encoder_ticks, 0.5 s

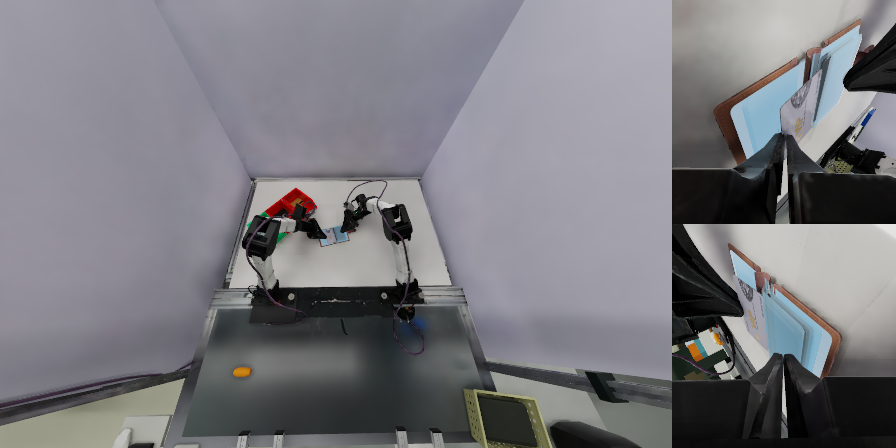R joints 19 135 97 -44 -54 9, 355 -31 27, -19 79 -58, 14 -56 -82, 0. L joints -18 111 56 -5 41 -43, 319 70 22, 16 -74 -66, 19 -63 75, 4. Camera -162 13 954, 51 -1 -86, -1 -100 0
2261,3589,3150,1552,1433,2156,0,1846,3316,2681,1994,2514,1554,4

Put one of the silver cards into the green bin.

2261,3611,3139,1558,1483,2142,0,1865,3285,2688,1945,2529,1585,0
